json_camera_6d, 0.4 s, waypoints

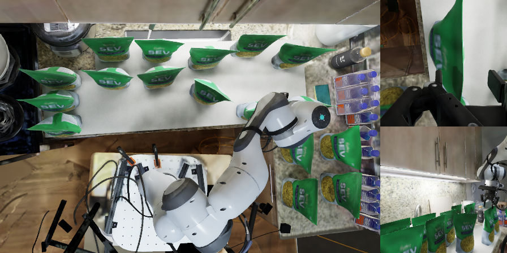R 332 -67 1282, -16 -12 98, 3 -99 -11, 62. Camera 1520, 17 -2 -99
{"arm": {"position": [0.332, -0.067, 1.282], "rotation": [-0.987, -0.007, -0.162, 0.026, -0.993, -0.114], "gripper": 0.062}}

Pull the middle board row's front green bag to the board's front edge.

{"arm": {"position": [0.288, -0.079, 1.230], "rotation": [-0.977, -0.138, -0.164, 0.152, -0.986, -0.076], "gripper": 0.062}}
